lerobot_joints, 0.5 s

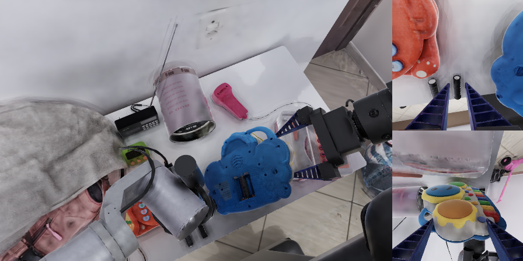R joints -76 -100 58 -143 -121 34 66, 263 -48 162, 15 69 -71, -98 21 0, 88. L joints 82 135 90 -134 105 66 22, 227 176 25, -9 -14 -99, 1 -99 14, 27. Camera 186 199 746, 33 -15 -93, -42 -91 0
{"right_j1.pos": -76.5, "right_j2.pos": -99.9, "right_j3.pos": 58.4, "right_j4.pos": -142.9, "right_j5.pos": -120.7, "right_j6.pos": 33.8, "right_j7.pos": 66.1, "right_grip.pos": 85, "left_j1.pos": 82.2, "left_j2.pos": 135.0, "left_j3.pos": 90.2, "left_j4.pos": -134.0, "left_j5.pos": 105.5, "left_j6.pos": 66.4, "left_j7.pos": 21.9, "left_grip.pos": 26}

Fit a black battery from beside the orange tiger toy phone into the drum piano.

{"right_j1.pos": -76.5, "right_j2.pos": -99.9, "right_j3.pos": 58.4, "right_j4.pos": -142.9, "right_j5.pos": -120.7, "right_j6.pos": 33.8, "right_j7.pos": 66.1, "right_grip.pos": 45, "left_j1.pos": 82.7, "left_j2.pos": 136.2, "left_j3.pos": 89.6, "left_j4.pos": -133.7, "left_j5.pos": 104.6, "left_j6.pos": 66.2, "left_j7.pos": 21.1, "left_grip.pos": 27}
